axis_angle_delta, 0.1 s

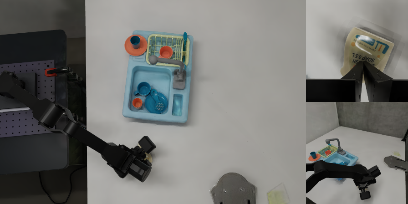R 466 -286 37, 33 10 -94, -75 -58 -32, 1. Camera 519 -348 1207, 1 24 -97, 100 -8 -1

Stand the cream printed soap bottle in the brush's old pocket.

position: -0.6 -1.2 -0.1; rotation: -0.98 0.18 -0.06 0.3; gripper: 0.1
